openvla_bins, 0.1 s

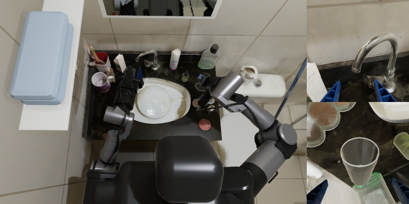R 276 -98 1085, -1 -15 99, -86 -50 -9, 88. L -91 -165 1039, 17 -85 50, 98 17 -4, 43. Camera 1097, 2 -31 -95

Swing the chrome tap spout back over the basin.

126 128 128 128 127 128 220 128 128 128 128 128 128 110
